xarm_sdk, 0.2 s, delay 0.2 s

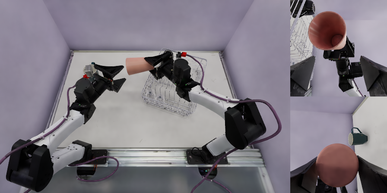R 401 -10 276, 80 59 -13, -2 -19 -98, 67. L 331 122 284, 84 -54 -2, 2 -1 100, 87. Camera -111 12 855, 49 0 -87, 0 -100 0
right.set_servo_cartesian([401.4, -9.5, 275.7, -97.8, -7.9, -52.7])
right.set_gripper_position(645)
left.set_servo_cartesian([330.7, 122.2, 283.7, 91.3, 0.4, 57.6])
left.set_gripper_position(841)

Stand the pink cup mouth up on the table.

right.set_servo_cartesian([394.2, 2.6, 283.6, -92.4, -2.1, -53.8])
right.set_gripper_position(253)
left.set_servo_cartesian([330.7, 122.2, 283.7, 91.5, 0.4, 57.6])
left.set_gripper_position(850)
